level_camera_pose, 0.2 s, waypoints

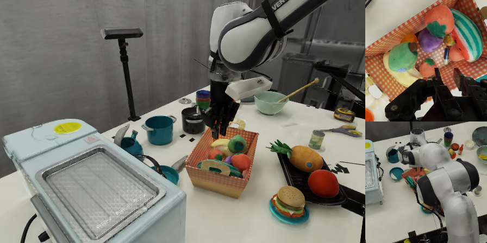R 114 346 569, 0 100 -4, -80 -2 -61, 28. Camera 502, 0 47 88, 100 -1 0
R528586392500600496420498439028

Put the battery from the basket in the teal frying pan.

R524600394497599489426491433028
